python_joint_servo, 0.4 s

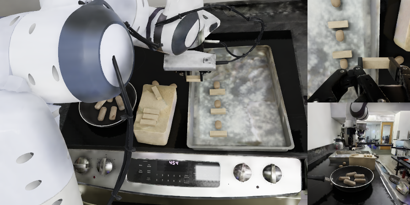R joints 6 32 -17 -109 14 141 -20, 625 -115 117, 2 0 -100, 2 100 0, 47. Camera -4 -208 872, 56 22 -80, 14 -98 -17
arm.servo_j([0.107, 0.550, -0.303, -1.910, 0.252, 2.457, -0.341])
arm.gripper.move(0.047)

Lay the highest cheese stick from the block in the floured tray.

arm.servo_j([-0.045, 0.926, -0.255, -1.361, 0.270, 2.265, -0.427])
arm.gripper.move(0.007)
